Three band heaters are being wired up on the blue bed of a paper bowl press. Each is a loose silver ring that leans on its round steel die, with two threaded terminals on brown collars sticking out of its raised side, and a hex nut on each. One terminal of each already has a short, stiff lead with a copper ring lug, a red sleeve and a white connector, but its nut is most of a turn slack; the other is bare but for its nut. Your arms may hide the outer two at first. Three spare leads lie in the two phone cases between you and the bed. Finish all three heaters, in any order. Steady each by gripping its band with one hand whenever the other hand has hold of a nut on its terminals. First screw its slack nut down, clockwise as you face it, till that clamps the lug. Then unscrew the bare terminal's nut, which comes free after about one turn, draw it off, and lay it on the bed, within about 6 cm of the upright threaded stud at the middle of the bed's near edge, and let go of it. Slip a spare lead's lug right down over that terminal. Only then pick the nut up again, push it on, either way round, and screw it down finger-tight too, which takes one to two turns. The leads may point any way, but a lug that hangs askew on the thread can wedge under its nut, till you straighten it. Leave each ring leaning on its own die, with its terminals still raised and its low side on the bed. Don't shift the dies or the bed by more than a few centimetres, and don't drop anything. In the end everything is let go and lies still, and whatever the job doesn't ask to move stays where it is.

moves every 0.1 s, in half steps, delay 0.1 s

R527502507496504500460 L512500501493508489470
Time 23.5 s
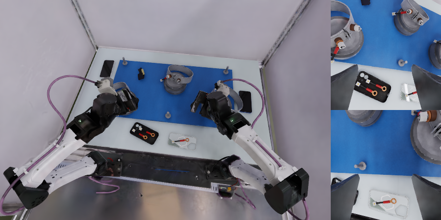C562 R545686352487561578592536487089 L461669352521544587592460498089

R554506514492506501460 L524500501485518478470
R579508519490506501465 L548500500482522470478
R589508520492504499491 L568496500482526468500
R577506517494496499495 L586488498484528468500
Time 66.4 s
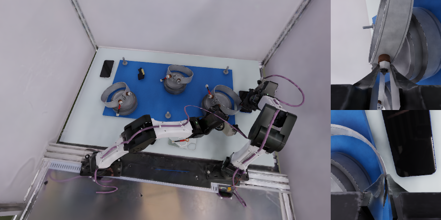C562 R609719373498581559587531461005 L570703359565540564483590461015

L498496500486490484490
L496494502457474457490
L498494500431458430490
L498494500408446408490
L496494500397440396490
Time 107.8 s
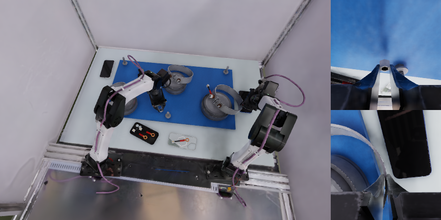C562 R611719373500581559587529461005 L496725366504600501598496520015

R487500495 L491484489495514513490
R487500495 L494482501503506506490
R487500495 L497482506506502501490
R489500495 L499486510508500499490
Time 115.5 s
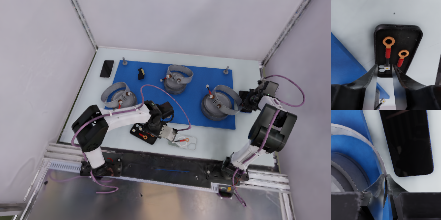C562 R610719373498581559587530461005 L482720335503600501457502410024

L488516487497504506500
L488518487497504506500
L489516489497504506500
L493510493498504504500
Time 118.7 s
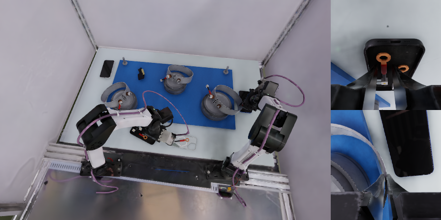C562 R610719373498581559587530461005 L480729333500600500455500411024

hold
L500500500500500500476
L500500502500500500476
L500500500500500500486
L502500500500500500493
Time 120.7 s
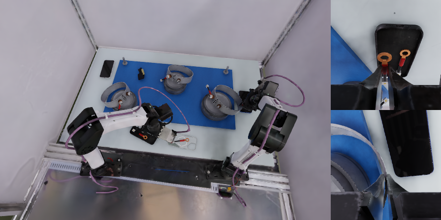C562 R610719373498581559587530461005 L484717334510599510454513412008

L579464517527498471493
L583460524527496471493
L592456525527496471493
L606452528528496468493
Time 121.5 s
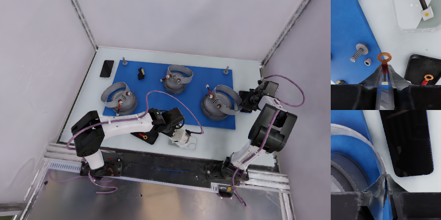C562 R610719373498581559587530461005 L508712339530591530458540419008

L614452531524496469493
L618450530526498467493
L618448530526496467493
L614448531526496467493
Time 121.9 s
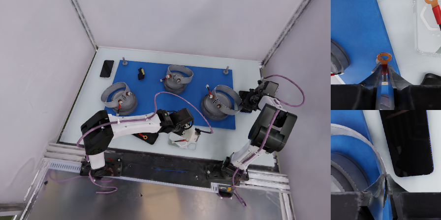C562 R610719373498581559587530461005 L519711342536586537460550423008

L616446530526496467493
L618444530526496465493
L614444531526496465493
L616442530528498462493
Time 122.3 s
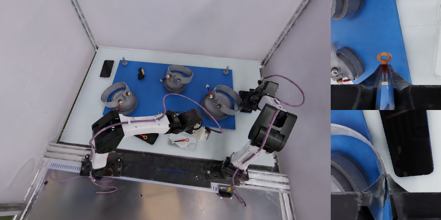C562 R610719373498581559587530461005 L535709347544577545466561428008

L617440532530498462493
L614438531530500462493
L615438533531500460493
L607438532531500460493
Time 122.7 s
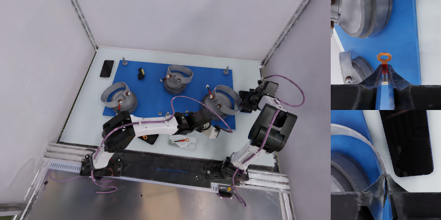C562 R610719373498581559587530461005 L546709350551569551472570434008

L598436531531500460493
L581436522528500464493
L569436524528500462493
L561434523526498463493
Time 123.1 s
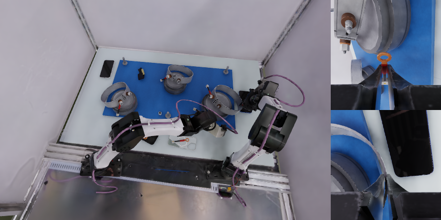C562 R610719373498581559587530461005 L554709354557559557477578442008

L557436523526498463493
L549444520524498467493
L544450517522498469493
L538454516517498474493
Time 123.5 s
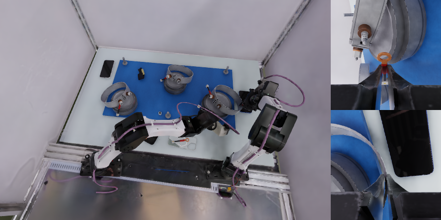C562 R610719373498581559587530461005 L560707357562549561485584448008

L534458514514500478493
L530460513510500481493
L528458513508500483493
L528454513508498481493
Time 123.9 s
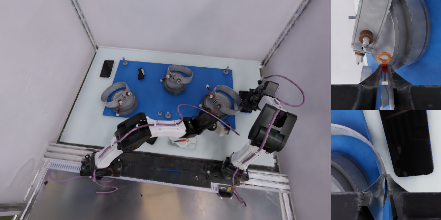C562 R610719373498581559587530461005 L561708358563547562485586451008

L528448513508498481493
L525446511508498481493
L524448511508498481493
L521448510506498481493
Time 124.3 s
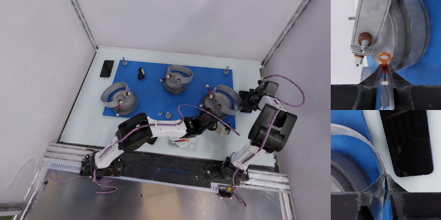C562 R610719373498581559587530461005 L562708358563546562485586451008

L521450510506498481493
L517452510506498483493
L513464507505498487493
L504480503503498494493
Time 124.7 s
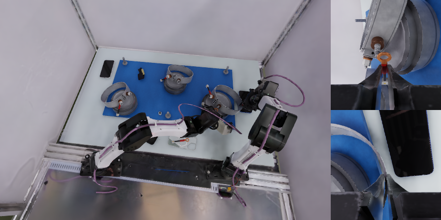C562 R610719373498581559587530461005 L565703359566541563491588453008

L500492502
hold
hold
hold
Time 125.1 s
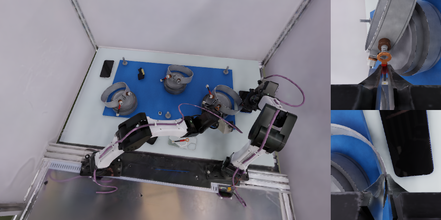C562 R610719373498581559587530461005 L565702359566539564493588454008

hold
L496502502
L495506505
L497506504
L499508506
L500508504
L504506503500500500493
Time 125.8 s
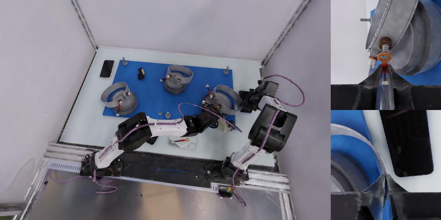C562 R610719373498581559587530461005 L564702360566539565493588454008

L504506502
L504506502
L502508502
L502508502
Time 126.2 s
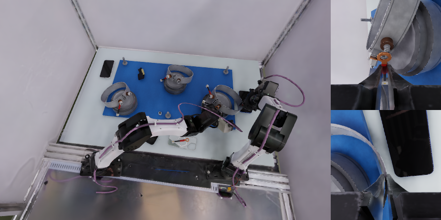C562 R610719373498581559587530461005 L565702360566539565494588454008

L502508502
L502508502
L502506500
L500504500
hold
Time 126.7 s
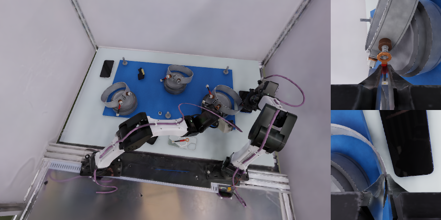C562 R610719373498581559587530461005 L565703361566539565493588454008

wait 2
L502498502
L505496505502500496493
L512500499498506496493
L519506492496510498493
L509518491493510505493
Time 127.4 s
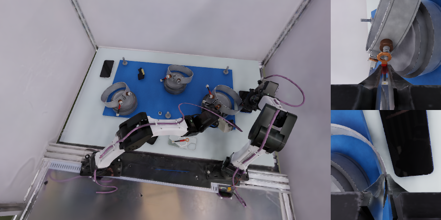C562 R610719373499581559587530461005 L565702361566538565494589454008

L499530490491506513493
L484522500496496515493
L471516512502486514493
L478500517505484505493
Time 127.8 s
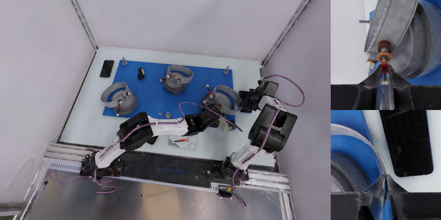C562 R610719373499581559587530461005 L565703361565540564492588453008

L486486520508484497493
L507482509505496491493
L520478502503504488493
L525492491497512492493
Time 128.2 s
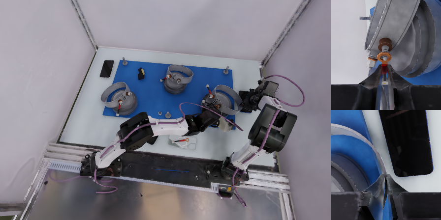C562 R610719373499581559587530461005 L565703362564539566493589454008

L528504483492518497493
L512518484491514505493
L497530488490508513493
L486522500496496515493
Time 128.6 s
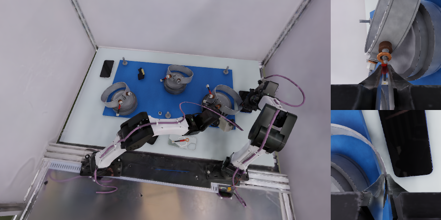C562 R610719373499581559587529461005 L566703362566540564492588453008

L475514511502486514493
L482498516506484503493
L488486518509484495493
L503482510507492489493
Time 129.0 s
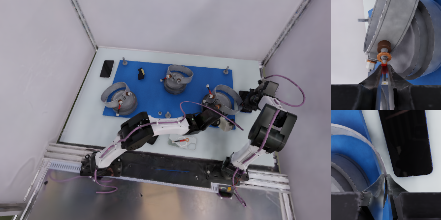C562 R610719373499581559587529461005 L566704362564541565492588453008

L519478504504502485493
L521490493497510490493
L524502485492516497493
L510516487491512505493
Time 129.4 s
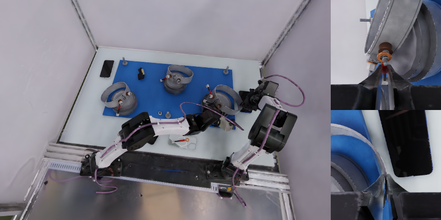C562 R610719373499581559587529461005 L567704363565539565493588454008

L497526490491506513493
L486520502497496512493
L475514513503486512493
L482498516506484503493
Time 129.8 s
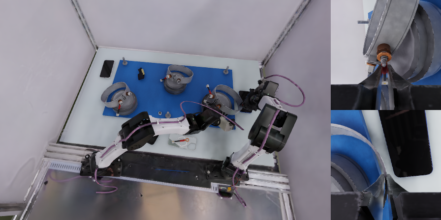C562 R610719373499581559587529461005 L567704363565541564491588453008

L488484520509484495493
L503482512505494491493
L519478506502502486493
L524490495497510490493
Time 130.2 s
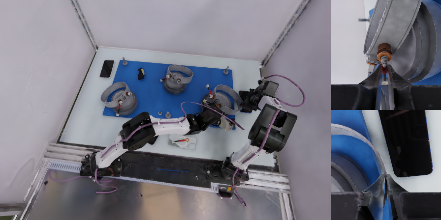C562 R610719373499581559587529461005 L567704364564539566493588454008

L526504485494518497493
L513514488492514503493
L503520490493508509493
L497524490493504513493
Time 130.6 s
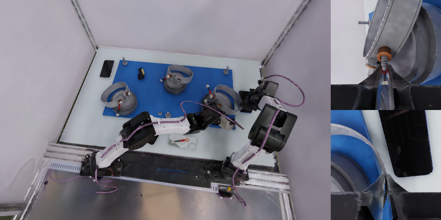C562 R610719373499581559587529461005 L568705364566540564492588453008

L492514499497498510493
L485506508503490506493
L493502505502494502493
L498500500502498500493
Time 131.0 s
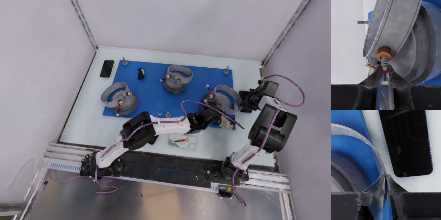C562 R610719373499581559587530461005 L568705364565541564492588453008

hold
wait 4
L500500500500498500521
L500500500500498500521
L500500500500498500519
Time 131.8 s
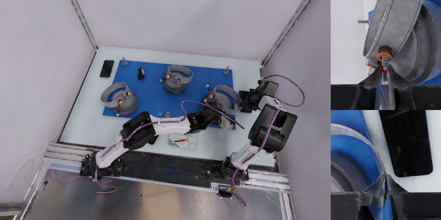C562 R610719373498581559587530461005 L568704364565540565492588453027

L500504498
L494500485
L486494471498502500500
L468490472489496491500
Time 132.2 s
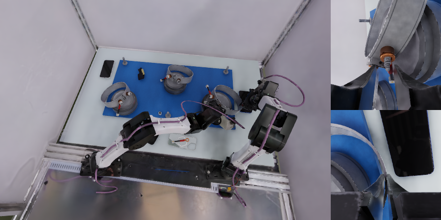C562 R610719373498581559587530461005 L567704365564540566493588453028

L449484478480490482500
L438460483469486474500
L430444490460482471500
L423448495454480471500
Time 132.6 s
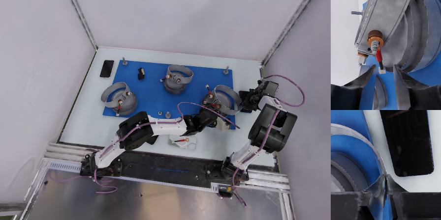C562 R610719373498581559587530461005 L559704362563542565503583444028

L412460503447478476500
L400476504444476483500
L395490498440478487500
L392500493438478489500
